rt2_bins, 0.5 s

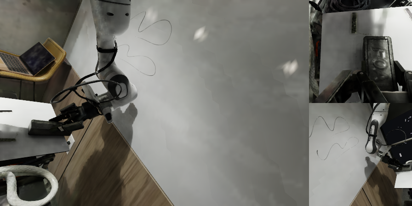R 380 -13 85, -72 11 -68, 15 99 0, 46. Camera 171 -441 464, 85 48 -22, 52 -66 54

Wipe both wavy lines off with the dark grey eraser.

0 129 130 225 126 72 132 237
